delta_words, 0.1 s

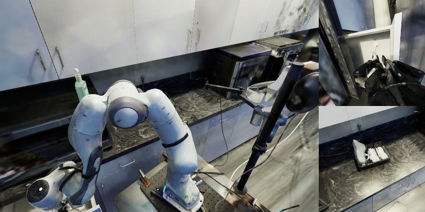R -452 876 389, -15 95 29, 35 32 -88, 19. Camera 1071, 0 57 82, 100 -1 0

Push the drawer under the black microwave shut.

R right 38 down 2 near 83 tipaway 12 ccw 4 tipleft 4 close 6
